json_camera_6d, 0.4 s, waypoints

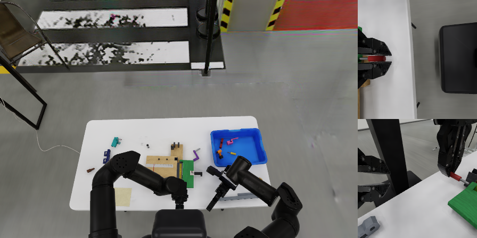R 169 485 1186, -48 84 27, 44 -4 90, 20. L 8 456 1236, 3 48 88, -100 -2 4, 12. Camera 1339, -2 -49 -87
{"right": {"position": [0.169, 0.485, 1.186], "rotation": [-0.759, -0.548, 0.350, 0.442, -0.041, 0.896], "gripper": 0.020}, "left": {"position": [0.008, 0.456, 1.236], "rotation": [-0.041, 0.879, -0.476, -0.999, -0.024, 0.042], "gripper": 0.012}}

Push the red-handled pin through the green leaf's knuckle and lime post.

{"right": {"position": [0.169, 0.485, 1.186], "rotation": [-0.759, -0.549, 0.350, 0.442, -0.041, 0.896], "gripper": 0.021}, "left": {"position": [0.006, 0.449, 1.241], "rotation": [-0.043, 0.881, -0.470, -0.999, -0.028, 0.040], "gripper": 0.000}}
